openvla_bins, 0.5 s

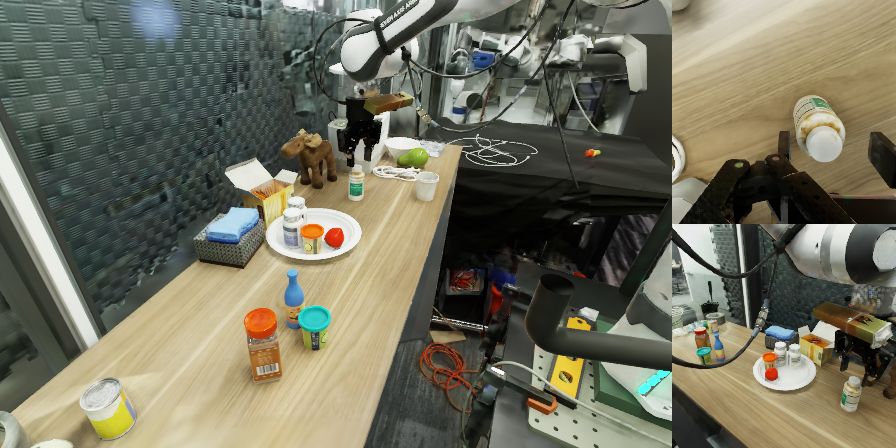R 62 -165 962, 1 87 50, -73 35 -58, 56. Camera 470, 0 -85 -52

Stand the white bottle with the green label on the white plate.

128 131 129 127 128 128 176
